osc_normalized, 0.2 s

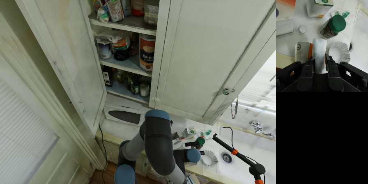R 538 -11 185, 47 17 -87, 85 -35 39, 18. Camera -5 -200 1322, 25 60 -76, 93 -37 1

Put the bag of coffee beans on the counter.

[0.004, 0.004, -0.055, 0.000, 0.000, 0.000, 0.85]
